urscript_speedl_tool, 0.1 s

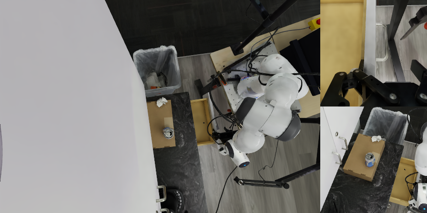R 454 1236 -69, -14 80 58, 99 6 15, 88. Camera 1367, 0 100 8, 100 0 0

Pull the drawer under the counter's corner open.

speedl(in_tool([0.000, 0.000, 0.000, 0.00, 0.04, 0.00]), a=5)
rq_move(1)
